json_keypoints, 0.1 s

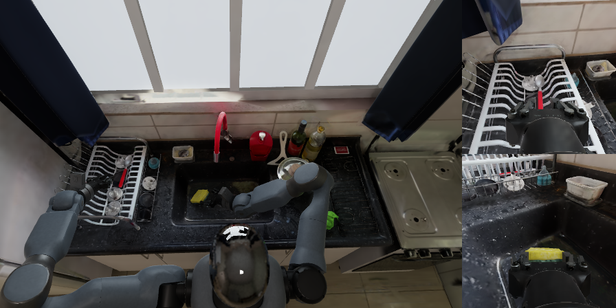R 466 151 -29, 42 68 -60, 85 -53 0, 65. L 489 561 173, 72 -8 -69, -12 -99 0, 32. Camera -84 23 1232, 54 -2 -84, -3 -100 0
{"right": {"points": [415.7, 70.1, 43.1, 430.2, 174.0, -29.1, 502.5, 128.5, -29.5]}, "left": {"points": [402.0, 570.6, 255.3, 485.5, 534.9, 172.8, 491.7, 586.4, 173.0]}}

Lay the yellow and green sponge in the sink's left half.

{"right": {"points": [413.1, 64.6, 36.2, 428.2, 166.5, -38.0, 498.1, 122.5, -38.1]}, "left": {"points": [402.0, 570.8, 255.4, 485.6, 535.0, 172.8, 491.7, 586.6, 173.1]}}
